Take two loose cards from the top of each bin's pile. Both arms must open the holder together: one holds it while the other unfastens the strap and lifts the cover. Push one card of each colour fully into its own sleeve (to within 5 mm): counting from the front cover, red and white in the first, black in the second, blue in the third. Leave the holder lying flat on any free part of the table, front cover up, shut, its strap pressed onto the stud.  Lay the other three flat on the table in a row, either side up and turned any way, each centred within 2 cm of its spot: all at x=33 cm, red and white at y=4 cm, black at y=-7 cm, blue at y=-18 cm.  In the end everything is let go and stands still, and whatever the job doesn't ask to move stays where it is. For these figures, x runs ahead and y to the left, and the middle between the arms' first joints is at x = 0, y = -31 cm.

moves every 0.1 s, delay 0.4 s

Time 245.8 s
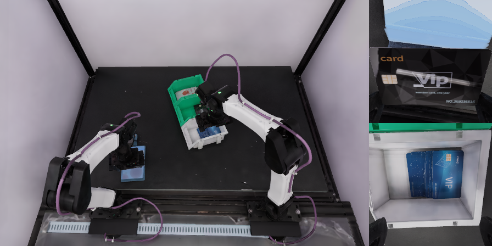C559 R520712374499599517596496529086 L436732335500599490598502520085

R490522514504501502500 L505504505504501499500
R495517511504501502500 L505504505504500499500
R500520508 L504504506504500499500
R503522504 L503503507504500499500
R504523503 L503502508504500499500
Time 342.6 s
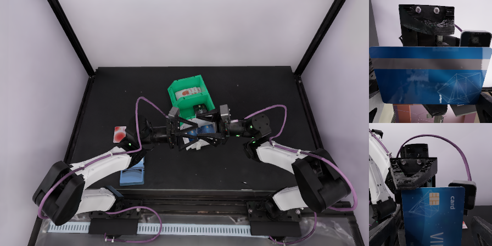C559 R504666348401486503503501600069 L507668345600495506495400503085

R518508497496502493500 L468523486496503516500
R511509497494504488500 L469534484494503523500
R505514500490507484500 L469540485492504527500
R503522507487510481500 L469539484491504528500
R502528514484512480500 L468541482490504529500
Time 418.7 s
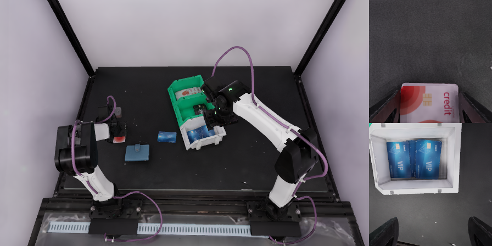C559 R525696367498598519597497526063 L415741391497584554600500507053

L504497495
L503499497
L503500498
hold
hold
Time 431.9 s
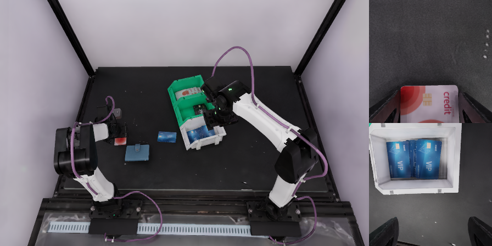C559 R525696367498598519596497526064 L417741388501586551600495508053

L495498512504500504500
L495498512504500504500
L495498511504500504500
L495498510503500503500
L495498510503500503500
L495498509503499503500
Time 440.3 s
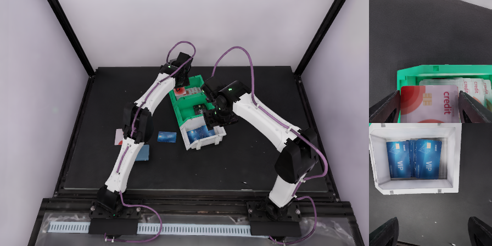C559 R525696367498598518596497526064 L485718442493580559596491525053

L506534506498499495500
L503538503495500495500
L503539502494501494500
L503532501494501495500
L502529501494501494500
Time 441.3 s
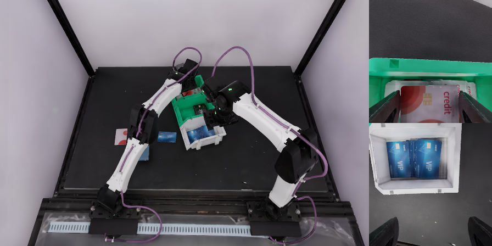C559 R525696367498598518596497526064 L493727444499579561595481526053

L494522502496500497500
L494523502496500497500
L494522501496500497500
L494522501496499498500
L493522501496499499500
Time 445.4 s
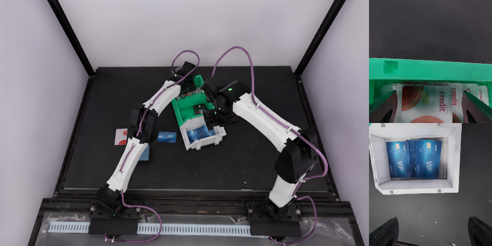C559 R525696367498598518596497526064 L492733445500580559594480527059

L461470491497500508508
L453483489494499507500
L451492488492500506500
L455496485491501506500
L456492481491502504517
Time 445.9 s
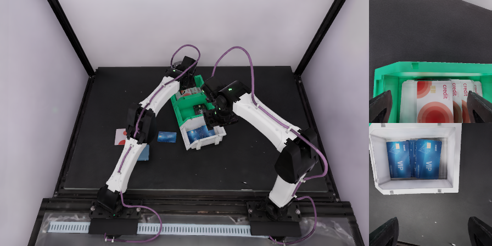C559 R525696367498598518596497526064 L488721443494579561596487526070

L458486476492502502517
L462485473492503501511
L464482469493503499500
L465483468493503498500
L465488463492504498500
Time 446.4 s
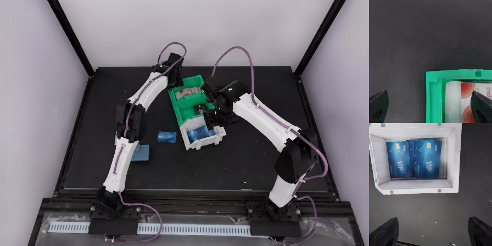C559 R525696367498598518596497526064 L471720439488584553596496528081

L475490474495503498500
L475491473495504498500
L475492470494504498500
L469494463492504498500
L475492472495503499500
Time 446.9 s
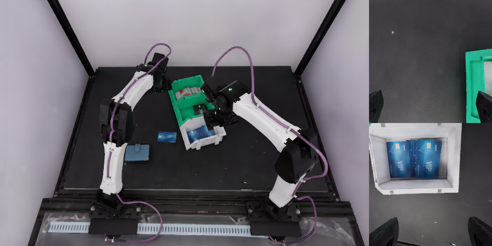C559 R525696367498598518596497526064 L458715428488589545596498528086

R497503507 L474490471495503498500
R494505513 L474493468493503498500
R492507520 L469496460491504498500
R492505519 L474497467492503499500
R492504521 L474496466492503499500
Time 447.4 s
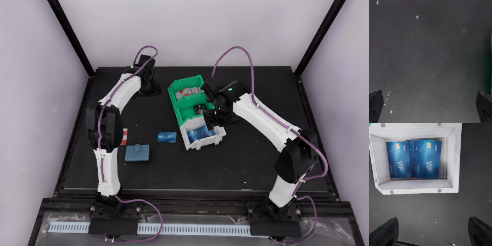C559 R525696367498598518596497526064 L448712419490591540596499526086

R492503522 L475496464492504499500
R491503527 L471499457490504498500
R494503522 L476499464491503498500
R494504522 L475496465492503498500
R493504522 L476498463491504498500
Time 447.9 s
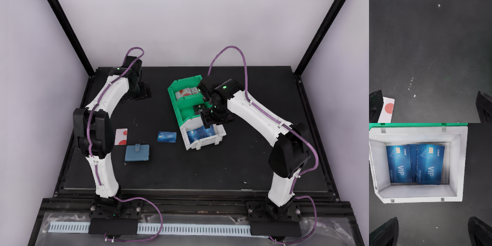C559 R523699371499599517596497527064 L438709410492593535597499525086

R491504527 L472500456489504498500
R494504522 L477500462491504498500
R495505521 L478499462491504498500
R495504521 L478500461490505497500
R492504525 L474500455489504497500
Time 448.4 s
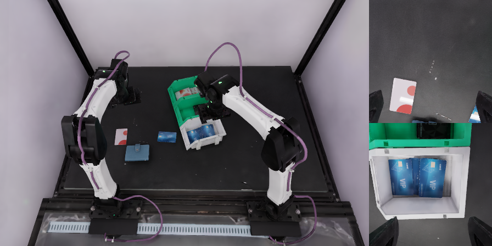C559 R520701378499598518596497527064 L428707400493596529597500524086

R495504520 L479501462490503497500
R496506518 L480501461490504497500
R497506518 L481501460490505496500
R495506522 L476501455489505496500
R497506517 L481501461490504496500
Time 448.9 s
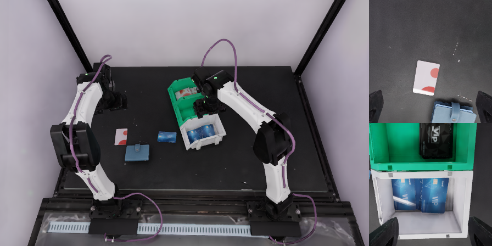C559 R516703385498598519596497527064 L417704390494597522597501524086

R498507516 L483500461490505496500
R498507516 L484500459490505496500
R497505519 L480500457489505495500
R499506515 L483500462491504496500
R500507511 L488500465491505495500
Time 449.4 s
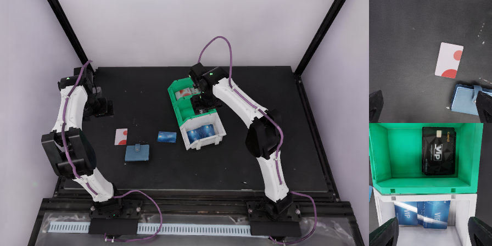C559 R514706392498598520596497527064 L406702380495599515597502523086

R501506509 L493501470492505495500
R500504510 L493501471493504495500
R501505509 L494499474494503496500
R502505507 L496499477495503496500
R502505505 L499499480496503496500
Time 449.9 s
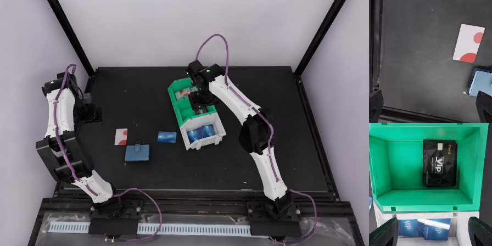C559 R511708398498598520596497527064 L397700370496600508598503520086

R502504505 L499499482496502496500
R502503505 L499499483496502496500
R502503505 L499499483496502496500
R503504504 L499498484497502497500
R504504502 L500498486497501497500
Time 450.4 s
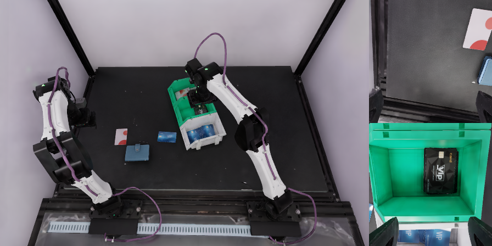C559 R510709401498598520596497527064 L393700365497600504598502518086

R504504502 L502498489498501497500
R504503501 L503498490498501497500
R503502502 L504498491498501497500
R503503502 L504498492
R503502502 L504498492
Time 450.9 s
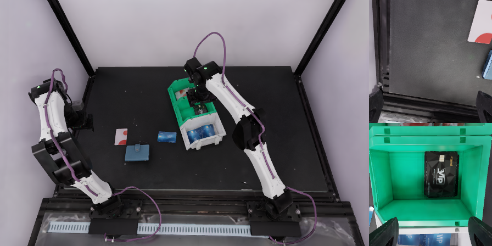C559 R510709402498598520596497527064 L391700362498600501598502518086

R503503501 L503498494
R502502500 L503498496
L503499498
L502499500
hold
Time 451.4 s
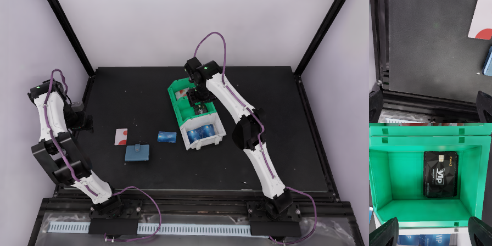C559 R510710403498598519596497527064 L391700360499600499599501517086

hold
hold
hold
R493512506502500499500
R487524512504500498500
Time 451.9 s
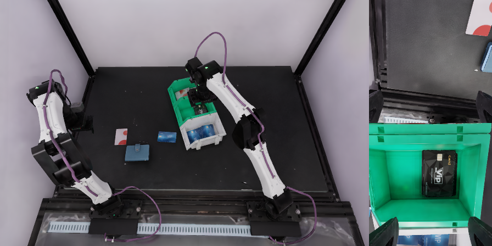C559 R511710403498598518596497527064 L392699359501600499599499517086

R485529515504501498500
R484537518505501498500
R482537518507501497500
R484527517508502498500
R489527514507502498500
R495528510505503498500
R499525508504503498500
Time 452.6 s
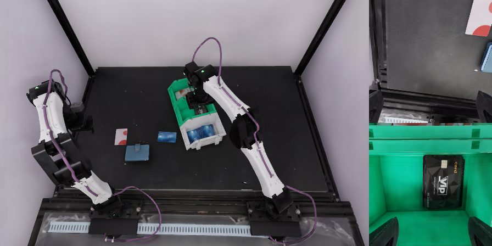C559 R508719406499598518596496527064 L392699359501600499599499517086

R499521507504503499500
R498515508505502500500
R499513507505502500500
R500510507505502500500
R500505508505502500500
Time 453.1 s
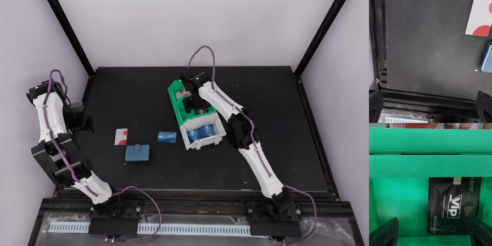C559 R506730408501598520596493527064 L392699359501600499599499517086

R500501508505502500500
R500500507505502500500
R501503505504502500500
R502505504504502499500
R502504503503502499500
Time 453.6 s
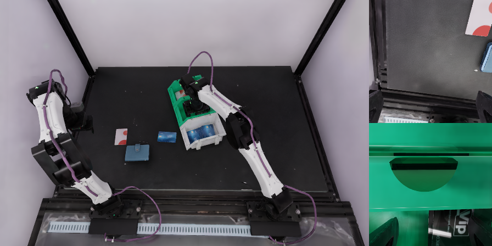C559 R506736408501598520596493527064 L392699359501600499599499517086

R502503503503502499500
R502503503503502499500
R502504503503502499500
R502504502502502499500
R502503502502502499500
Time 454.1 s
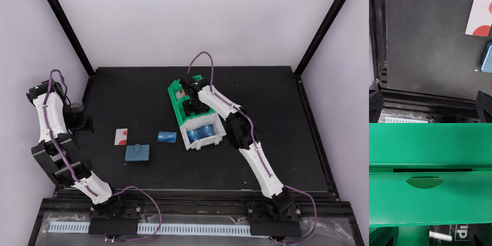C559 R505737409500598522596494527064 L392699359501600499599499517086

R502503502
R502503502
R502502502502502499486
R502501501501502499486
R501500501501502500478
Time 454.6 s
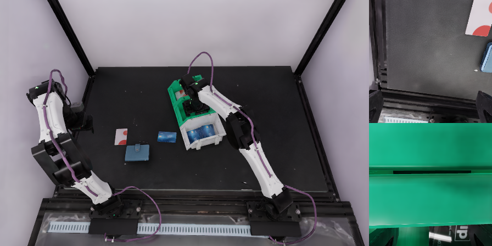C559 R505737410500597523596493527064 L392699359501600499599499517086

R497499499500501502486
R496499499500501503491
R495500498499501503500
R495492498499501503500
R495485498499501503500
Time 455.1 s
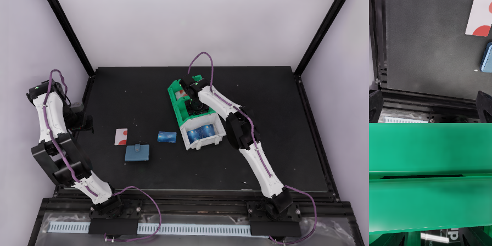C559 R507737411504597525596489526042 L392699359501600499599499517086

R495485497499500503500
R496486498
R497490497
R498491497
R497490498
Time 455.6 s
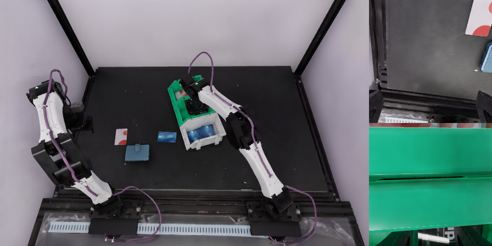C559 R507736411504597525596490525037 L392699359501600499599499517086

R497490498
R498490499
R498492500
R498494500
R499495500
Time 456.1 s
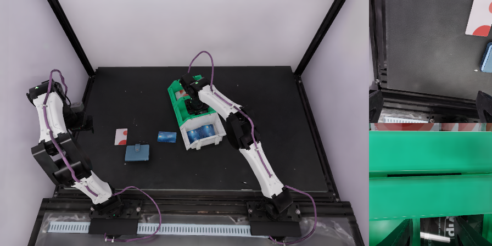C559 R507735410503597524596491526037 L392699359501600499599499517086

R499495501
R499496501
R499496501
R499496501
R499496501
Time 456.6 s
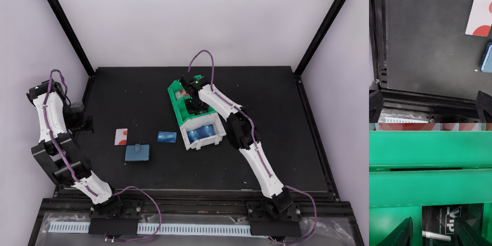C559 R506734410502597524596492525037 L392699359501600499599499517086

R499496501
R499496501
R499496501
R499496501
R499496501
R499497501
R500498500
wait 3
R501503499
R501504499
R501504499
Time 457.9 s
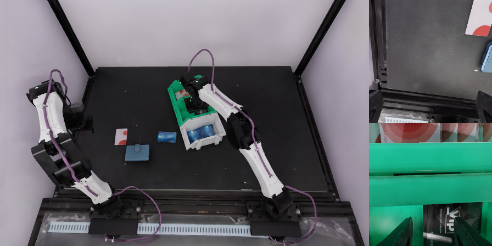C559 R506733410501597525596492525037 L392699359501600499599499517086

R504505500500501498539
R507506501500502496539
R507506501500502496524
R509507501500502495500
R511509503501503494500
R510511503501503495500
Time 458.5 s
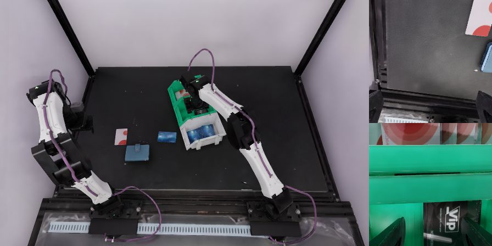C559 R506732411501597525596492525063 L392699359501600499599499517086

R509513502500502495500
R508515502500502496500
R508516502500501496500
R507516501499501497500
R506514502500501497500
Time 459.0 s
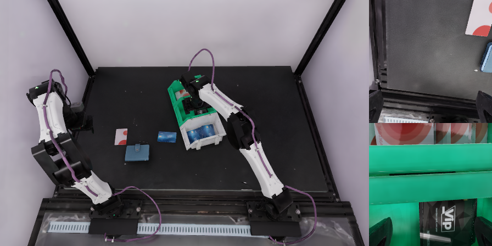C559 R507732411504597526597490524075 L392699359501600499599499517086

R505511504
R505511504
R505511503
R506511503
R505511503
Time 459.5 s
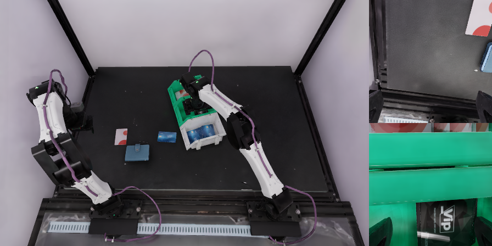C559 R508734410505597525597489524075 L392699359501600499599499517086

R505509502
R503507502
R502507501
R501507499
R501507499
R501507498
R501507498
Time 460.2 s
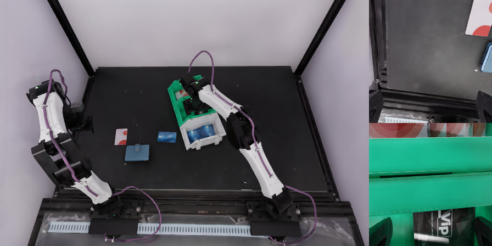C559 R508735411506596527597487523075 L392699359501600499599499517086

R500504499
R500502499
hold
hold
hold
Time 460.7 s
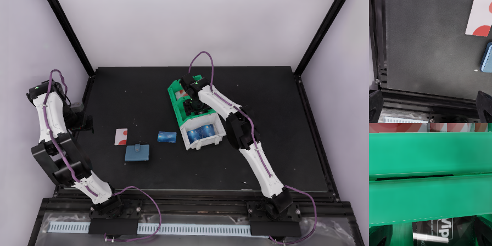C559 R508736411507596526596487523075 L392699359501600499599499517087

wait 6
R500500500
R500501500
R500503500
R500504500
R500505500
R500506500
R499505500
R499504500
R499503500
R500503500
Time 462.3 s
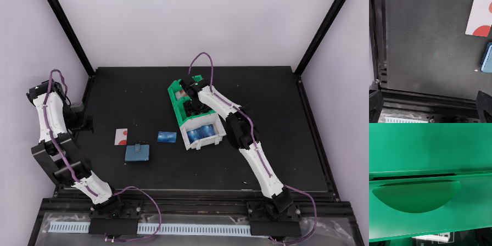C559 R509737411507596525596487523075 L392699359501600499599499517087

R500502500
R500502500
R499502500
hold
hold
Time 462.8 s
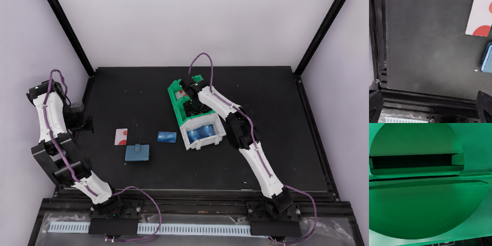C559 R509738411507596526596487523075 L392699359501600499599499517087

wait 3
R500500499500500501494
R500499499500500500494
R499499499500500501488
R497498499499500501492
R498498499499500502490
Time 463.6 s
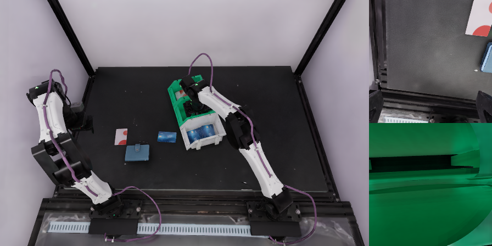C559 R509738411508596526596486523074 L392699359501600499599499517087

R497498499499500502495
R496498499
R495498498499499503500
R495498498
R495498498
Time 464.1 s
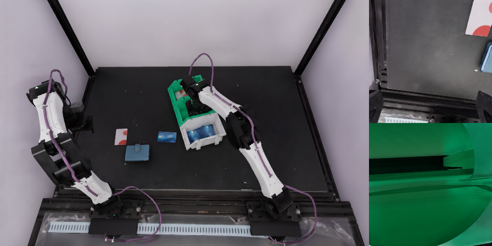C559 R510738412510596527596484522059 L392699359501600499599499517087

R495498498
R495498498
R495498498
R495498498
R495498498
R495498498
R495496498498499504500
R495495498498499506500
R494494498497499509506
R493493497496499512506
R492491496496499514500
R493491497496499514500
R493492496496498511500
R493493496497498508500
R495494497498498506500
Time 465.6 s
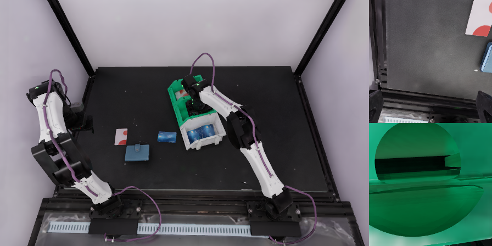C559 R510738412506596526597488522063 L392699359501600499599499517087

R495494497498498505500
R495494497498498504500
R496494497498498503500
R497495497
R497495498
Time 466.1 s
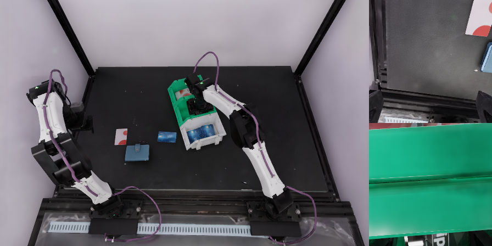C559 R509737412498597524598496521063 L392699359501600499599499517087

R498495498
R499495498
R500496499
R501496500
R501496500
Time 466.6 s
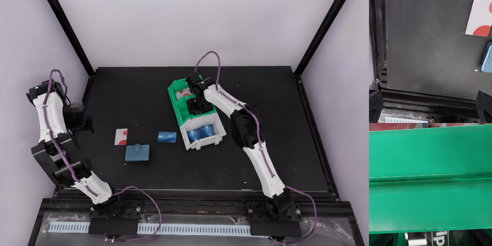C559 R509737411495597523597500523064 L392699359501600499599499517087

R502496502
R502497503
R502497504
R501497505503501500500
R501497505503501500500
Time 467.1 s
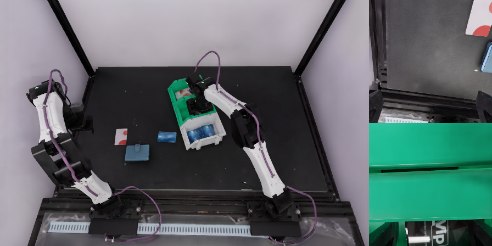C559 R508736410494598521597501523064 L392699359501600499599499517087

R501496504
R500495504
R500494504
R501493503
R501492503
R501493503
R500493503
R500493503
R500493503
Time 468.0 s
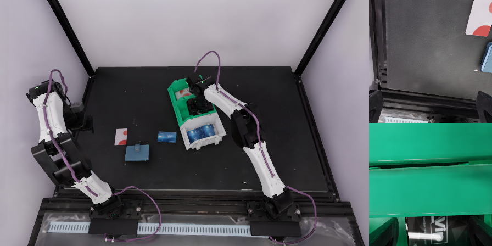C559 R508736410494598520597501523064 L392699359501600499599499517087

R500493503
R500493503
R500494503
R500496502
R500498501
